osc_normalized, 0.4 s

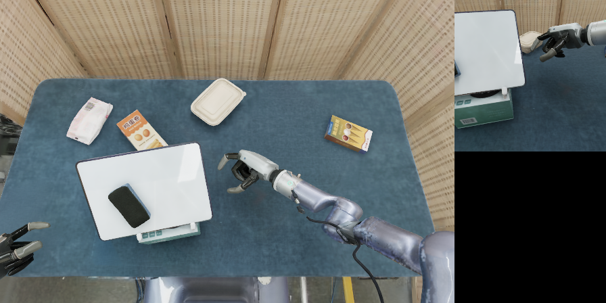R 427 -21 149, -42 89 -19, 91 41 -11, 62, tips -28 88 125, -42 140 140, -45 75 99, -54 73 77, -71 74 70. L 251 402 212, 56 -83 -3, 55 40 -73, 72, tips -1 84 130, 12 145 150, 22 79 88, 35 79 70, 53 83 64. Camera 227 -20 854, 37 0 -93, 4 -100 1

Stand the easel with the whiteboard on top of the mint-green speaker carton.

[-0.040, -0.074, 0.043, -0.002, 0.004, 0.002, -0.58, -0.004, -0.013, 0.012, 0.002, 0.021, -0.001, 0.000, 0.000, 0.000, 0.000, 0.000, 0.000, 0.000, 0.000, 0.000, -0.042, 0.036, 0.024, 0.001, -0.002, -0.010, -0.60, 0.000, -0.006, 0.006, 0.000, 0.000, 0.000, 0.000, 0.000, 0.000, 0.000, 0.000, 0.000, 0.000, 0.000, 0.000]
